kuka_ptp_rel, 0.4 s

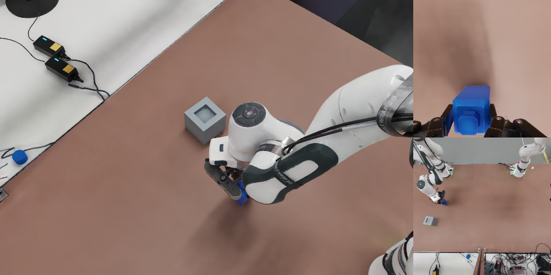R joints -1 7 8 -145 -3 151 -72, 446 59 75, -2 -1 -100, 99 -13 -1, 47. Camera 175 534 1227, 33 -39 -86, -76 -64 0

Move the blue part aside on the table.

PTP_REL {A1 -0.04, A2 1.11, A3 0.02, A4 -0.91, A5 -0.09, A6 2.29, A7 0.11}
GRIP(7.5)
